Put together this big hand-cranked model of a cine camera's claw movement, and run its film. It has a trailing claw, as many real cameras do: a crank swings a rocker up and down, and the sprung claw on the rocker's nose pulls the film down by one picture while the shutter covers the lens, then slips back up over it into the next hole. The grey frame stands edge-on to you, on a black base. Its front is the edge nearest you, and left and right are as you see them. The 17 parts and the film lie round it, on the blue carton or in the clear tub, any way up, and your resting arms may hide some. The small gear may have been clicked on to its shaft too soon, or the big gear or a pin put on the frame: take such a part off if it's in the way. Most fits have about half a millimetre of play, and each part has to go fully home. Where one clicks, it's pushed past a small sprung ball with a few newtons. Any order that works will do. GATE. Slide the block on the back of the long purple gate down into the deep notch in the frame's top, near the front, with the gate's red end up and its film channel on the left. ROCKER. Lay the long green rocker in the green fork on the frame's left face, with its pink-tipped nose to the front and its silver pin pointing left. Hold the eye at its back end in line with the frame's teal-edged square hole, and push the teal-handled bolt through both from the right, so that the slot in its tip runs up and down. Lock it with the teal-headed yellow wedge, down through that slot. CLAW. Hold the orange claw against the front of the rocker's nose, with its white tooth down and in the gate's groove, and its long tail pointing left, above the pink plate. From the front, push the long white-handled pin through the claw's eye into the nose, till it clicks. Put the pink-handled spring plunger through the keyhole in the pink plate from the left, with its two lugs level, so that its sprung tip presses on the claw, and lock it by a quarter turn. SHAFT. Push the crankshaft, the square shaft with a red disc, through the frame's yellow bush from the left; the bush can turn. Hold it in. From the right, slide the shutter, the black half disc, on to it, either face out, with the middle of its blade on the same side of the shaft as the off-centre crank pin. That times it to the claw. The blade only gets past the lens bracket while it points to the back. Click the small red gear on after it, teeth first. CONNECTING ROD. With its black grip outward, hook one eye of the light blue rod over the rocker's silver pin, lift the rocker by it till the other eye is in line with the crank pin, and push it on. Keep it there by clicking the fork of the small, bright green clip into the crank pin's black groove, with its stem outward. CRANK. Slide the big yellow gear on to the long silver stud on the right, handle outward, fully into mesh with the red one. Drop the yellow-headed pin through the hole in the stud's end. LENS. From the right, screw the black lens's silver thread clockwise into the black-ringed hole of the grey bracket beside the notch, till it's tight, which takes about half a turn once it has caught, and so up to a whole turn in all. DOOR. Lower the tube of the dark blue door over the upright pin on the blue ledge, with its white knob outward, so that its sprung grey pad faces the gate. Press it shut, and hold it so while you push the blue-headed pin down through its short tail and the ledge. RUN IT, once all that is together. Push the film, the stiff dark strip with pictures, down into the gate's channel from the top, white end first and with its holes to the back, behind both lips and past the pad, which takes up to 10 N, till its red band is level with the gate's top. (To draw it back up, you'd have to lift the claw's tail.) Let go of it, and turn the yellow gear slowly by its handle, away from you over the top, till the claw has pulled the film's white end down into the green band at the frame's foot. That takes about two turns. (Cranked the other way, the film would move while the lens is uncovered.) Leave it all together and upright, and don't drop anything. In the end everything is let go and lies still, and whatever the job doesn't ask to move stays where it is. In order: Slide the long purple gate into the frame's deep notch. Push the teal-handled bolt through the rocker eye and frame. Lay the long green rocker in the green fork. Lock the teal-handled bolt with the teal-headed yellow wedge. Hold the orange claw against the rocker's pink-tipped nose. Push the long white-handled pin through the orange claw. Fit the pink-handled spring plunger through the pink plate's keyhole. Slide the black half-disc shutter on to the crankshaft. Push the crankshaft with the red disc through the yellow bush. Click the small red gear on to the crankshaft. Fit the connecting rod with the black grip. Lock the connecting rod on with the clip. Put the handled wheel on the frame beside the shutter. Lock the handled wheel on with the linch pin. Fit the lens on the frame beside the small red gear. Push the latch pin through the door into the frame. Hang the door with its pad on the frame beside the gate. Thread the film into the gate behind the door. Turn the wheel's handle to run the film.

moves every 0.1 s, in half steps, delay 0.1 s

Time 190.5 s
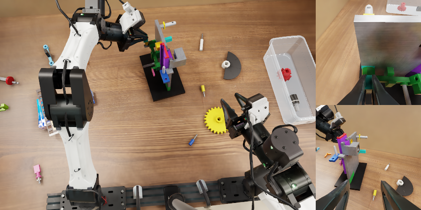C569 R545663318459516590591502541042 L488680381582553524528499404009

L506482504
L506482504
L506482504
L504482504
L504484504
L504486502
L504488502
L504490500
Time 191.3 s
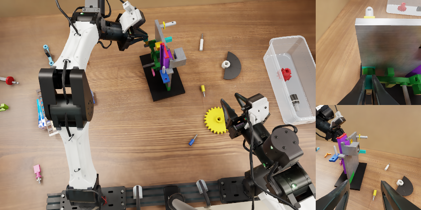C569 R545663318459516590591502541042 L488680382582552524528500404009

L504492500
L504494500
L504494500
L502496500
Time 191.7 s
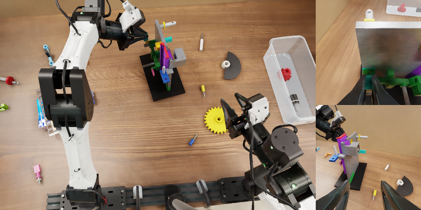C569 R545663318459516590591502541042 L489679382582552524528500404009

hold
hold
hold
L496500504500498498508
L490502505
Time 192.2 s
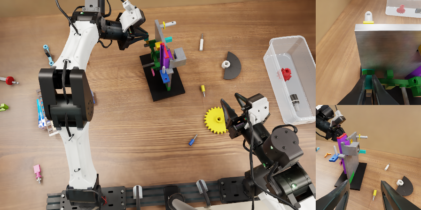C569 R545663318459516590591502541042 L489678382583551524527500404009

L490504503
L492506504
L492508502
L492510504
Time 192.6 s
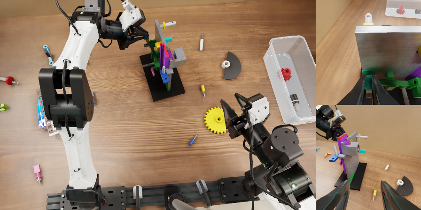C569 R545663318459516590591502541042 L489678382583550524527500404009

L492512504
L492512502
L492514502
L492516502
L492518502
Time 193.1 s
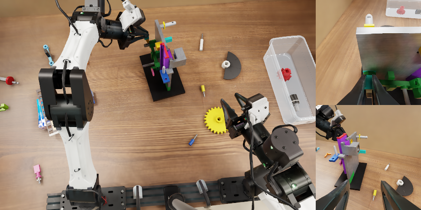C569 R545663318459516590591502541042 L489678382583550524527502404009

L492518500
L492518500
L492518500
L490518499
L494520498
L494518496
L496516496
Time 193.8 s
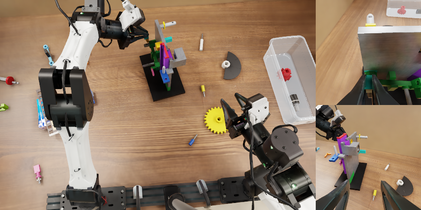C569 R545663318459516590591502541042 L489679382583550524527501404009

L496510498
L498506498
L498506498
L498504500
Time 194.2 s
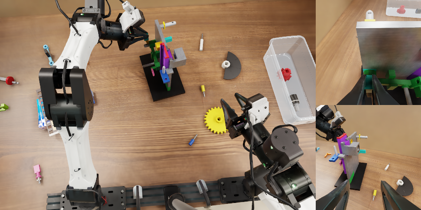C569 R545663318459516590591502541042 L489679382583550524527501404009

L498506500
L498504500
L498504500
L498504500
L498504500
L498504500
L498504500
L498504500
L498504500
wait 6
L498500500
L498498500
L500496500
L500494500
L500494498
L500494498
L500496498
L500496498
L500496496
L500498496
hold
L500502496
hold
L500504496
L500504496
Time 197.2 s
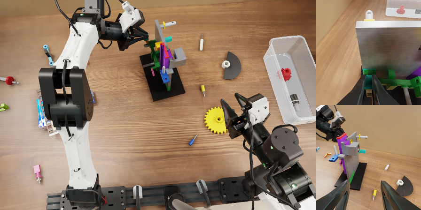C569 R545663318459516590591502541042 L489679382584550524527500404009

L500504496
L500504498
L500504498
L500504498
L500504498
L500504498
L500504498
L500502498
L500498498
L500496498
L500494498
L502494496
L502496496
L502496496
L502498496
L500500496
L500500496
L504494498
L504488500
L504490500
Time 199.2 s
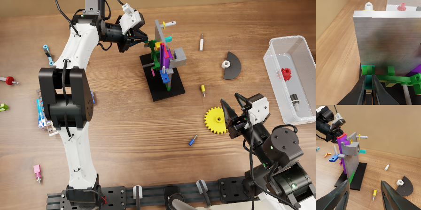C569 R545663318459516590591502541042 L488682381582551524528499404009

L504490500
L504490500
L504490500
L504490500
L504490500
L504488500
L504488500
L504488500
L504490500
L504490500
L502490500
L502490500
L502490500
L502490500
L502490500
L502490500
L502490500
L502490500
L502492500
L502492500
L500492500
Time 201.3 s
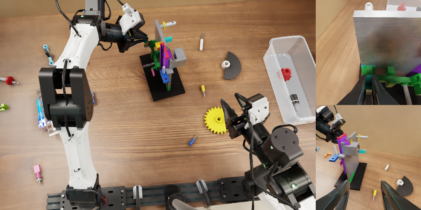C569 R545663318459516590591502541042 L488681381583551524528499404009

L500494500
L500494500
L500494500
L500494500
L500494500
L504498502
L510502505
L508504504
L504508502
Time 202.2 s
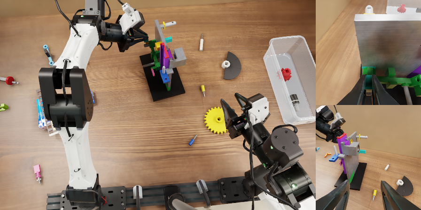C569 R545663318459516590591502541042 L489681382583550524528500404009

L504510500
L504512500
L504514500
L502516500
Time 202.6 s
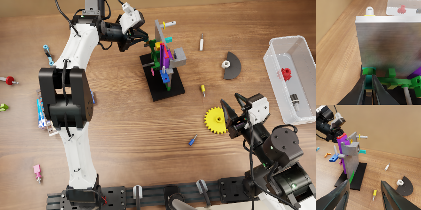C569 R545663318459516590591502541042 L489681382583550524528500404009

L502514500
L502514500
L502514500
L502514500
L502514500
L502514500
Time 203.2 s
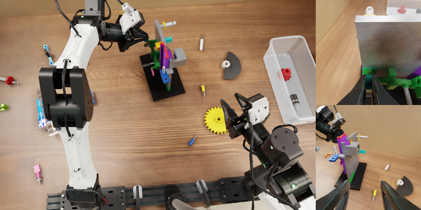C569 R545663318459516590591502541042 L489681382583549524528500404009

L502512500
L502510500
L502510500
L502508500
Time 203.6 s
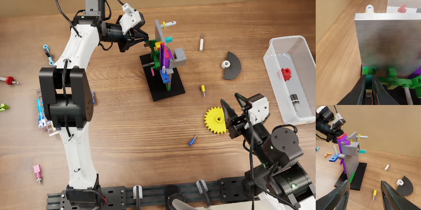C569 R545663318459516590591502541042 L489681382583550525528500404009

L502506500
L500506500
L500504500
L500504500
L500504500
L500504500
hold
hold
L500504500
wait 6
L500500500
L500496498
L500496498
L500500498
hold
hold
L494502500
L490502501500498502500
L490502501
L490504503
L494504502
L500504500500500502500
L500504500
L502506500
L502506498
L500506498
L496508498
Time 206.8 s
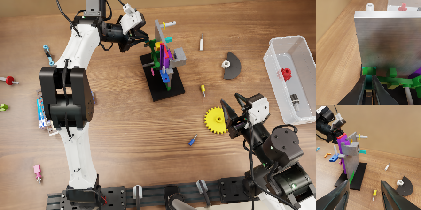C569 R545663318459516590591502541042 L489682382583551525529500404009

L490506499
L488506499
L488506501
L494506500
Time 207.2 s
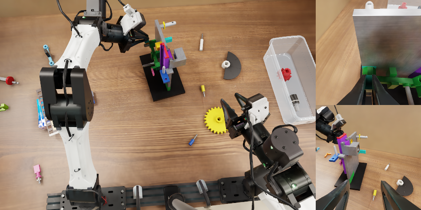C569 R545663318459516590591502541042 L489683382582551524528500404009

L500502500
hold
hold
hold
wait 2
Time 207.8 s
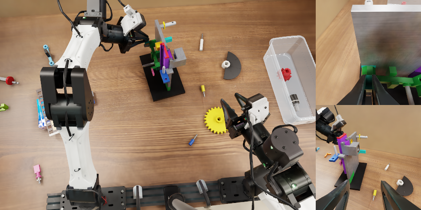C569 R545663318459516590591502541042 L489683382582551524528500404009

hold
hold
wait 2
L500500500
L500502502
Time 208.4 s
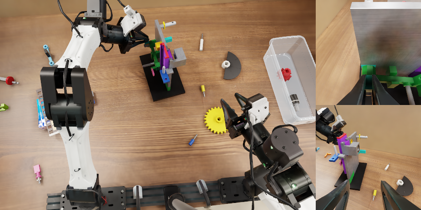C569 R545663318459516590591502541042 L489684382582551524528500404009

L500502500
L500502500
L500504500
L500504500
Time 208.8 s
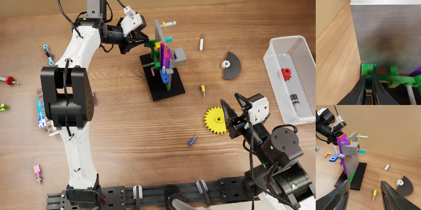C569 R545663318459516590591502541042 L489684382582551524528500404009

L500506500
L500508500
L498512500
L498514500
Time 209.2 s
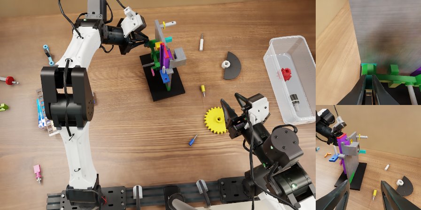C569 R545663318459516590591502541042 L489685382582551525528501404009

L498512500
L498510500
L498508500
L498508500
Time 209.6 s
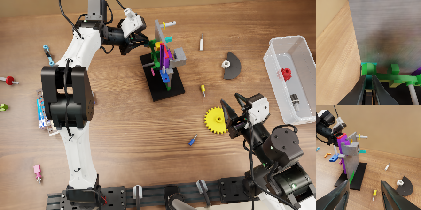C569 R545663318459516590591502541042 L489686382582551525528501404009

L498508500
L498508500
L498508500
L498508500
L498508500
L500508500
L500508500
L500506500
L500506500
L500506500
L500506500
L500506500
L498506500
L498506500
L498506500
L500506500
L500506500
L498506500
L498506500
L500502500
L500498502500500500500
L500498502500500500514
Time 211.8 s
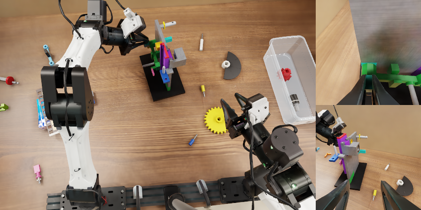C569 R545663318459516590591502541042 L489686382583550525528501404009

L500498502500500500511
L500492502502500500505
L502470500506500498500
L502466500508500496500
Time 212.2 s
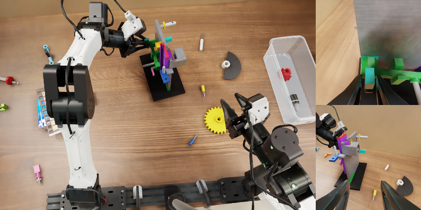C569 R545663318459516590591502541042 L489690382582552523529498404020

L502466500508500496500
L502468500506502498500
L502466500506502498500
L478456495508500498500
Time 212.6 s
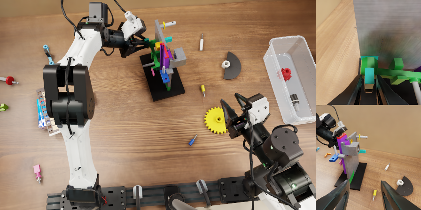C569 R545663318459516590591502541042 L489690382582552523529498404020

L452448494508500498500
L442462491506488500500
L434484501508476502500
L442510497500464504500
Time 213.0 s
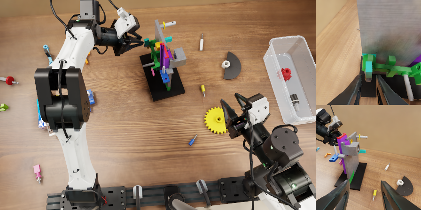C569 R545663318459516590591502541042 L482682381581550530533504406020

L448534493488456503500
L448548495482448505500
L442552497480444505500
L440550499480442505500
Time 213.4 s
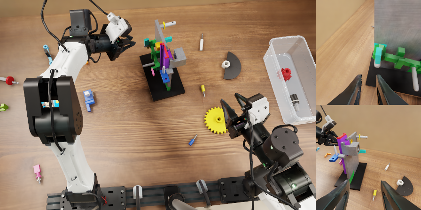C569 R545663318459516590591502541042 L476685380572551547552505415020

L436548501480440505500
L440550501482440505504
L442550499484442505500
L440550499484440505500
